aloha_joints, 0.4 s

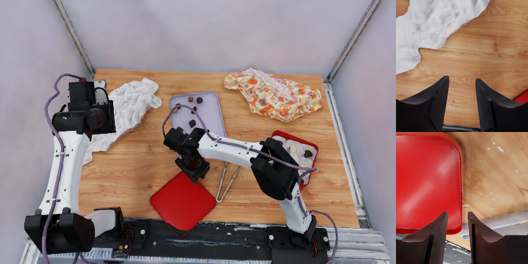R joints 59 121 94 -57 1 15, 190 37 52, 5 9 -99, 71 -71 -2, 26. L joints 5 68 71 -54 -1 -1, 288 335 239, 63 7 -77, 12 -99 0, 32. Camera -168 14 976, 51 3 -86, 4 -100 -1
[0.091, 1.184, 1.243, -0.938, -0.014, -0.013, 0.37, 1.038, 2.106, 1.633, -0.993, 0.009, 0.256, 0.30]

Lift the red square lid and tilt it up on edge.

[0.091, 1.184, 1.243, -0.938, -0.014, -0.013, 0.36, 1.037, 2.144, 1.625, -0.986, 0.010, 0.257, 0.30]
